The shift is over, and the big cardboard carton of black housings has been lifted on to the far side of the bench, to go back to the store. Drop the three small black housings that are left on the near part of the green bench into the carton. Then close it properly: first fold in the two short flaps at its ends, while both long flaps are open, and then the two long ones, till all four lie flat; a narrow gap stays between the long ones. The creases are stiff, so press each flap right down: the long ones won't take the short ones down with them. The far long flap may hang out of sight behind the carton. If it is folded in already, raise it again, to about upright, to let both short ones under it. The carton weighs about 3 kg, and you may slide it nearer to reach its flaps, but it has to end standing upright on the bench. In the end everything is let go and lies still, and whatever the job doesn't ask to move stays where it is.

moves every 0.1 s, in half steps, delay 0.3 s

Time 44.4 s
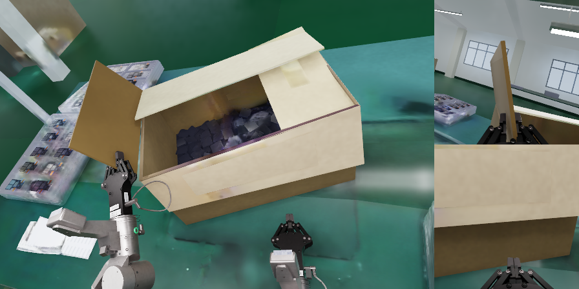C547 R496664328509500600600500491000e537635205 L408602350490464593596470499011e366639227

L492502501500498500528
L500502500500500500509
hold
hold
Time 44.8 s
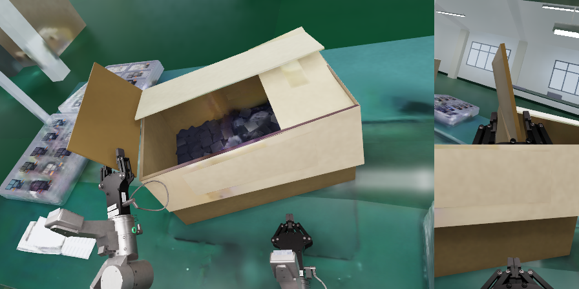C547 R496664328509500600600500491000e537635205 L406602350488464592596470501041e365639227

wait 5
L505508471
L509514443
L512518439
L532514448495504504460
L550510453494508508460
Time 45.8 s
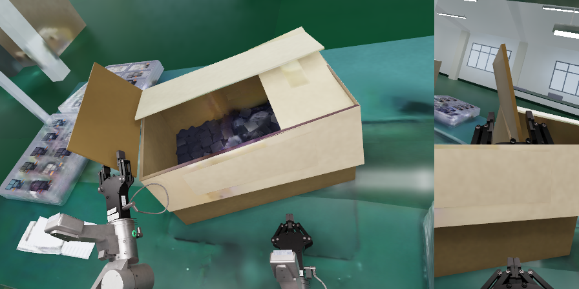C547 R496664328509500600600500491000e537635205 L406603344488463592596471501046e365638224

L540508468495508504467
L546502492492508507487
L563494507489512512500
L575486512492514513500
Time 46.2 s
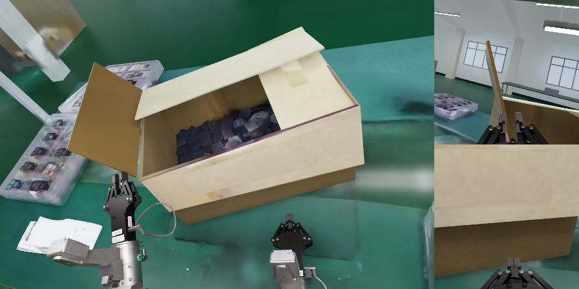C547 R496664328509500600600500491000e537635205 L413606336493465594597475498000e364636218

L549486508496510508500
L543482522490506507500
L550478537483506512500
L555466539482506510500
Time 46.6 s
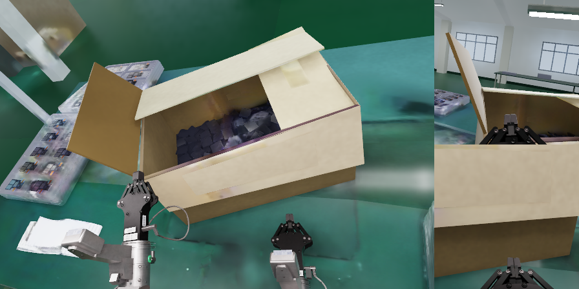C547 R496664328509500600600500491000e537635205 L425605337503472596598484492000e368638221

L551466542482504510500
L551464547480504509500
L548464545482504508500
L544472551481502506500e565508592
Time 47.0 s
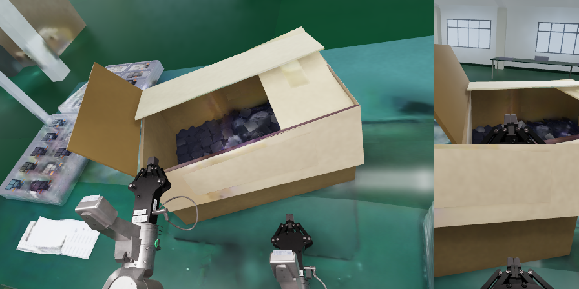C547 R496664328509500600600500491000e537635205 L433604344508485599599492491000e375642227

L544488559475502508500e566498603
L537484551482502508500
L523496553482500504500
L520518561476498504500
